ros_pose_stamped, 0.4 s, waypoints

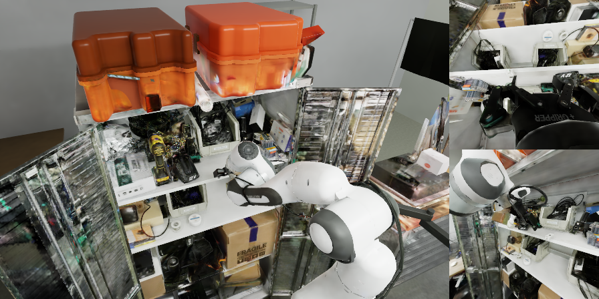R 615 14 61, 61 -11 -78, 19 98 1, 90. Camera -259 491 868, 73 -38 -56, -46 -89 0
pose: {position: {x: 0.6153, y: 0.0137, z: 0.0611}, orientation: {x: 0.092, y: 0.940, z: -0.029, w: 0.328}}
gripper: {position: 0.0898}

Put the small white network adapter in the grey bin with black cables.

pose: {position: {x: 0.6620, y: -0.0017, z: 0.0779}, orientation: {x: 0.083, y: 0.935, z: -0.029, w: 0.344}}
